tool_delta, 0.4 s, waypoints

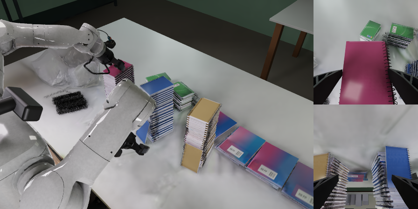R -71 898 779, 52 71 48, -68 1 73, 89. L -198 740 1114, 34 82 45, 80 0 -60, 89. Camera 1038, 0 66 75, 100 1 0

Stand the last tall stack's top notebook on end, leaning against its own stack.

R500500500500500500501 L498500503500500500501
